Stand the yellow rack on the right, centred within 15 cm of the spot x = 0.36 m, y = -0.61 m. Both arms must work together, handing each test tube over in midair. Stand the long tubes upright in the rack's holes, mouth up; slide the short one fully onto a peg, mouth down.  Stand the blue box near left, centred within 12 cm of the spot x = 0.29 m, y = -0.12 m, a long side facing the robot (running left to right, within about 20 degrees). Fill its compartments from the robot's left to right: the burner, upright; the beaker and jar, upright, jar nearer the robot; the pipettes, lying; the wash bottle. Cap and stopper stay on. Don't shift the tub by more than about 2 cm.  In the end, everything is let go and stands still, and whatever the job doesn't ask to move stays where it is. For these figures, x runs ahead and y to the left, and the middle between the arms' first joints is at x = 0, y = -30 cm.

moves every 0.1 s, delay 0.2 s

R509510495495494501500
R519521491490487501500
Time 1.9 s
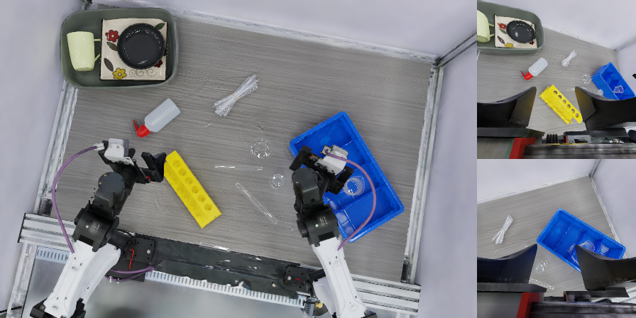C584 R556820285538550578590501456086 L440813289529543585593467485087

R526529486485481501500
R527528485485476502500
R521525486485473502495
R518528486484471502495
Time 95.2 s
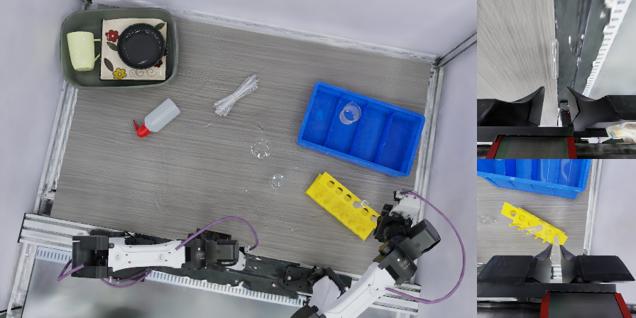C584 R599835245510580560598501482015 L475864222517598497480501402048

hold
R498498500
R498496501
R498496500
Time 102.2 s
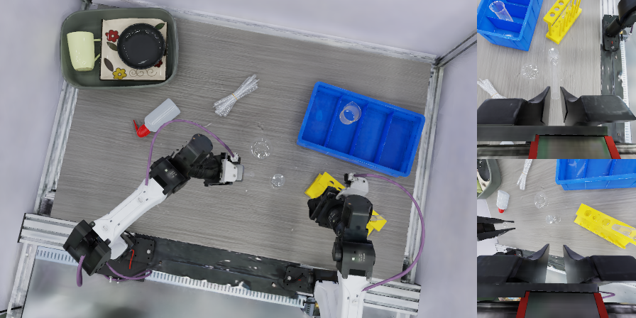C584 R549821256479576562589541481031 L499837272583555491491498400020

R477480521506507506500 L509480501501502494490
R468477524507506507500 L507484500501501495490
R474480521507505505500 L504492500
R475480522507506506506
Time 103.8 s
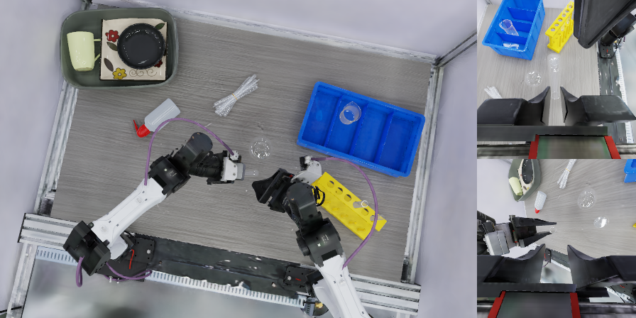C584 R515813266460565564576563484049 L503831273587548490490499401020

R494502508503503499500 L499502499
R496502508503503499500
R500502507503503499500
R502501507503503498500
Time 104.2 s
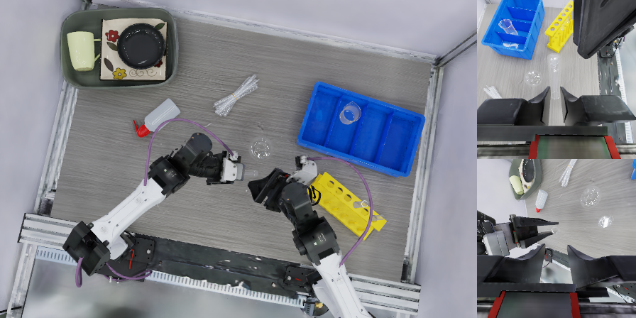C584 R512814266459565564575564484049 L502831273587548490490499401020

R503501507503503498500
R503500506503503498500
R503500506503503498500
R503500506503503498500
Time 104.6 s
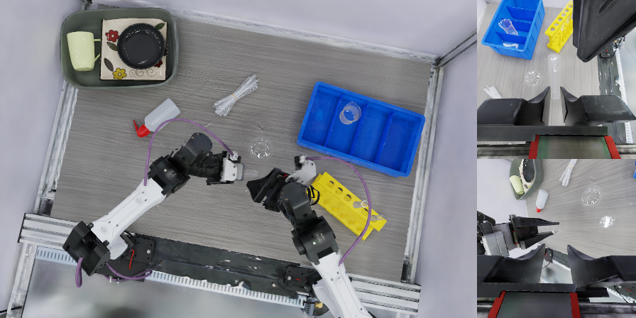C584 R511814266458565564575564484049 L502831273587548490490499401020

R502500504502502498500
R501500502
hold
hold
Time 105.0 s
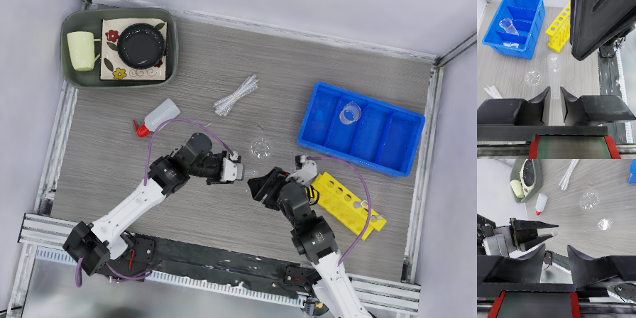C584 R512814268461564567575564483049 L502831273587549491490499401020

hold
hold
R495503507501500501500
R491506515502500501500
R489514519501500500500
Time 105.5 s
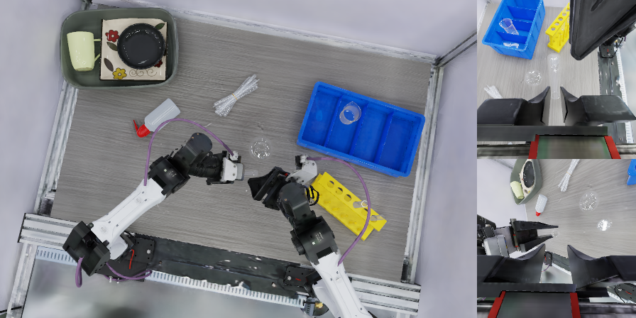C584 R512814268462563567576563483049 L502831273587549491490499401020

R488520520499500499500
R491517515
R493511511
R497503507501500501489
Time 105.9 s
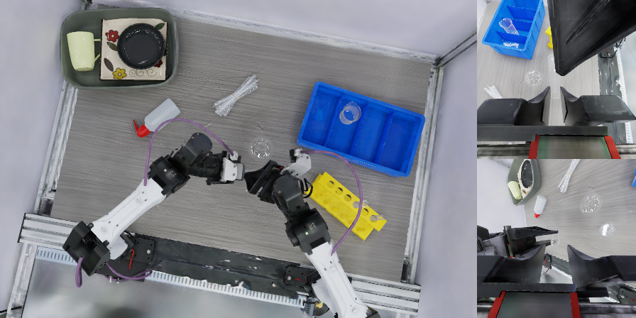C584 R509820273462565566576562483049 L502831273587549491490499401020

R498498504502500501489
R499498503501500501492
hold
hold
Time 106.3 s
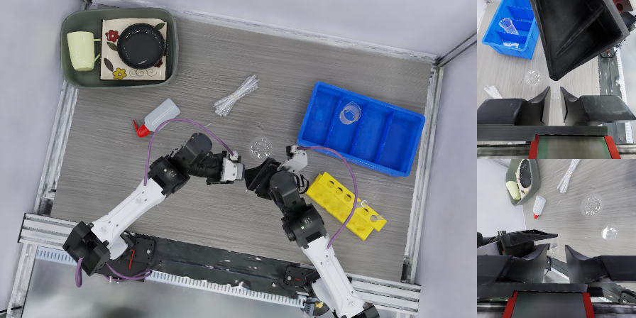C584 R508822275462564566576562483039 L502831273587549491490499401020

hold
R500500500500500500461
R500500500500500500461
R500500500500500500475
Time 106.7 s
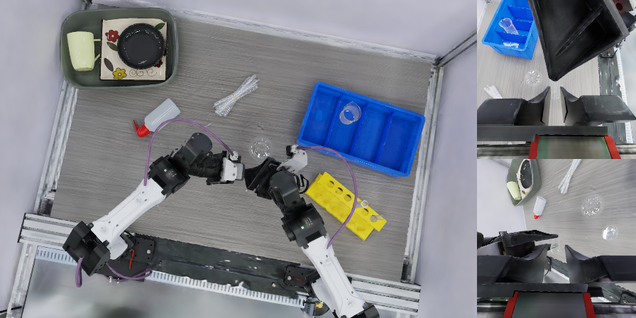C584 R508822275462564567576562483032 L502831273587549491490499401020

R501500500500500500481
R501500500500500500481
R501500500500500500481
L500500500500501500529
L500500500500501500529
L500500500500500500527
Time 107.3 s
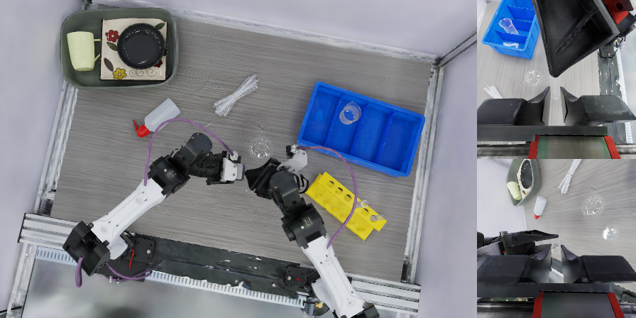C584 R508821275462564567576563483020 L502831273587549491490499401020

hold
hold
hold
hold
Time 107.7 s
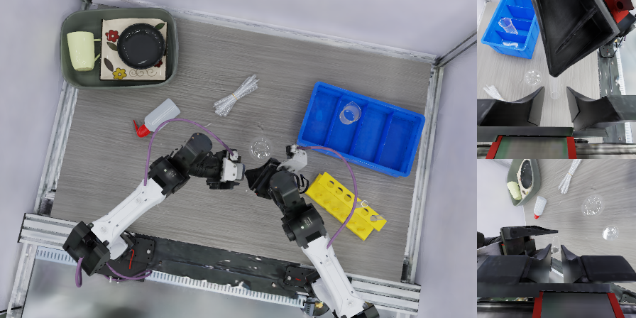C584 R508822275462564567576563483020 L502831273587549491490499401048

L490495500500501500500
L479490500499502501500
L471484501500501500500
L468476504
R514503496499500495490 L479476501501502497500
R529506492499500489490 L490481498501503497500
R542509488498499484490 L498486497501503497500
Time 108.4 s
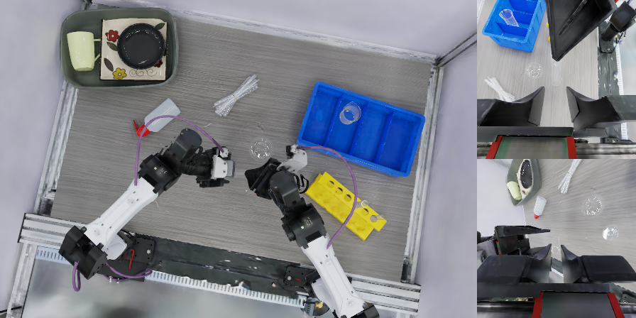C584 R508822275462564567576563483020 L494830275586551492492498400048

R536507488498499486490 L500488497501503497500
R539507486498499484490 L501487499501502497500
R541509484497499482490 L501487499501502497500
R550511484497499479490 L502487500501501497500
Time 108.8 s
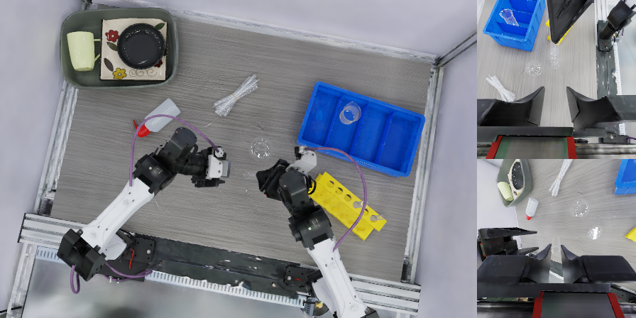C584 R516823274468568566582555483020 L492829274585551491491497400048

R555510483497500478490 L501490501501501497500
R555510482497499477490 L500494501
R554512481497498477490 L500498501
R555513481496498476490
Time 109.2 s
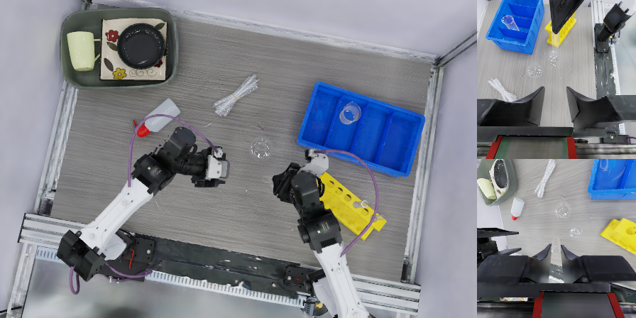C584 R527825272477572565588544482020 L493826274586549490489498401048

R555513482496498476490
R555511483496498476490
R551511484497498478490
R545510485497499481490
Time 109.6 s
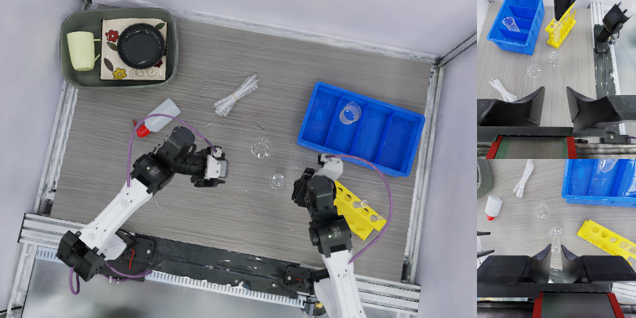C584 R543828268493576565595524482020 L492826274587549490489498401048

R538508487498499484490
R531506490498500486490
R523504492498500489490
R516506494498500492490
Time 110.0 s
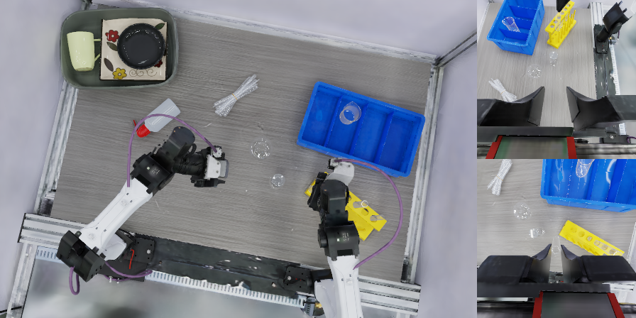C584 R556830265504577564598509482020 L492826274587549490489498401048

R512508494498500495490
R510509494499501496490
R508507496500501496490
R507505498501501497490
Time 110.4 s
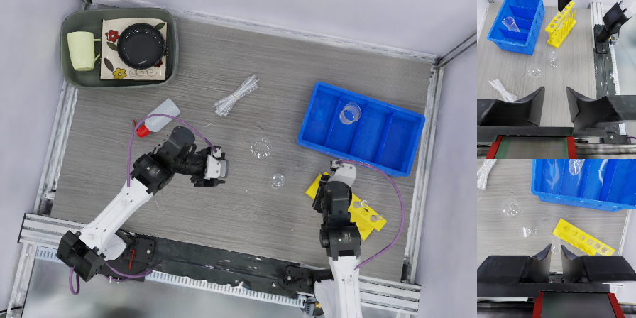C584 R559833263508578561598503483020 L492826274587549490489498401048

R507505499501501497490
R507505499501501497490
R506502500501501497490
R506498501502501497490
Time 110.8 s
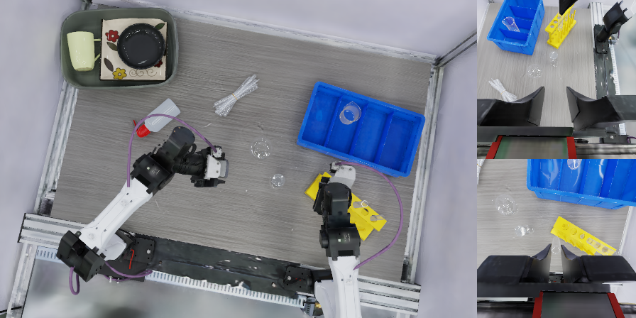C584 R560837262509579560598502483020 L492826274587549490489498401048

R506496501502501497490
R506496501502501498490
R506497500
R505498500
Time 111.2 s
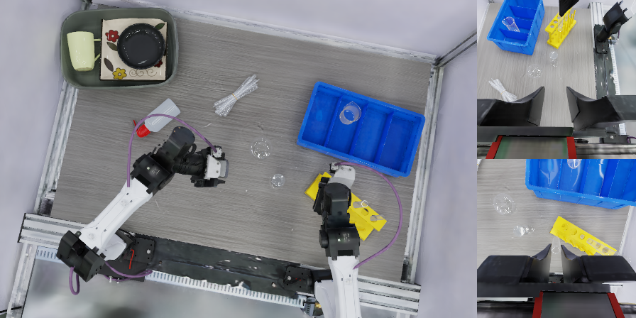C584 R560837262509579561599502483020 L492826274587549490489498401048

R503499500
hold
hold
hold
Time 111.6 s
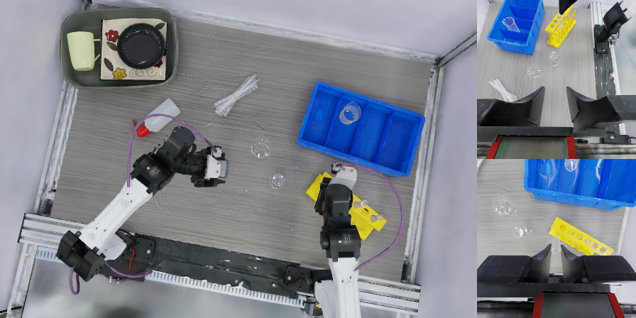C584 R561837262511578562598501482020 L492826274587549490489498401048

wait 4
R500502500
R500504500
R500506500
R500506500
R500505501
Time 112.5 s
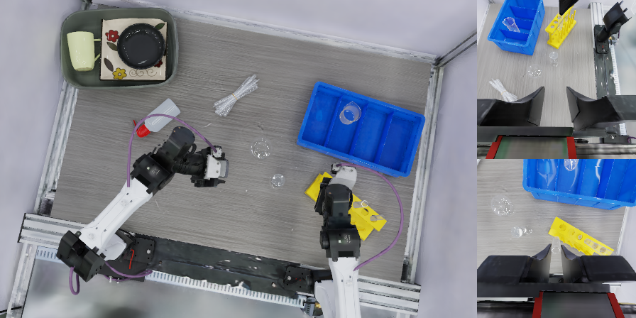C584 R562838262511578561598500482020 L492826274587548490489498401048

R500504501
R499504501
R499504501
R499505501
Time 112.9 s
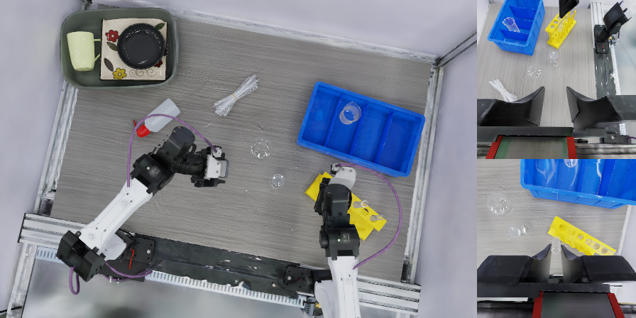C584 R562840262511579561598500482020 L492826274587548490489498401048

R499505501
R499505501
R499504501
R499504501
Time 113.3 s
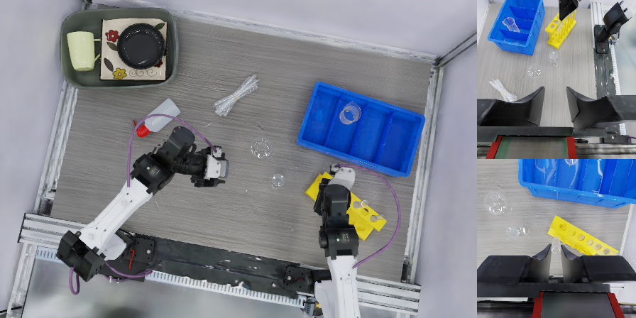C584 R562842262511579561598500482020 L492826274587548490489498401048

R499504501
R499503501
hold
hold
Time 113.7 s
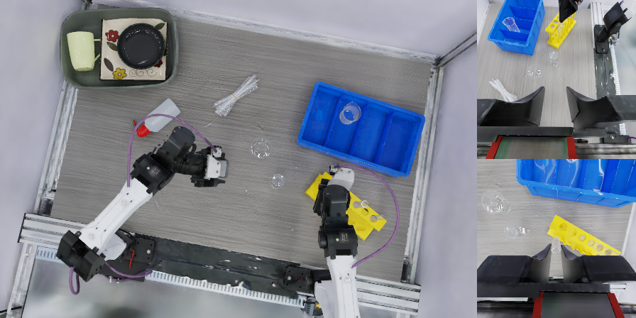C584 R562844262511579561598500482020 L492826274587548490489498401048

R499498501
hold
hold
hold
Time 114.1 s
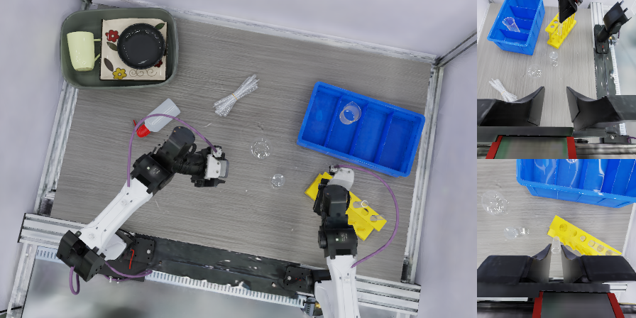C584 R562844262511578561598500482020 L493826274587549490489498401048

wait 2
R500503503501500500490
R500506505502500500490
R500514505
R499520504502500500490
R499521503
R499519502
R500513503
